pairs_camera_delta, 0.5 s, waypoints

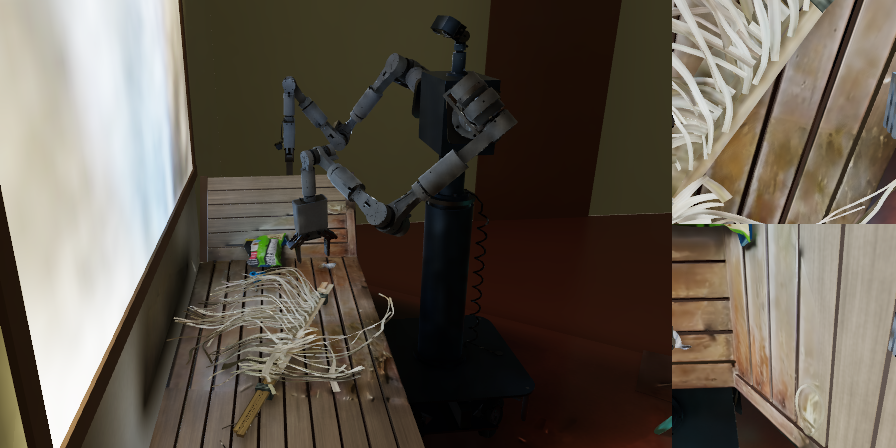R -178 -201 2260, -2 93 36, -8 -36 93, 81. L -69 104 1799, 4 88 47, 92 -21 33, 81. Camera 909, 0 -94 -34

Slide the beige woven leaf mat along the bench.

R: position x=+0 y=+0 z=-3 rotation rx=-0.1 ry=+0.1 rz=+0.1 | L: position x=+33 y=+51 z=+138 rotation rx=+2.7 ry=+26.9 rz=+13.7
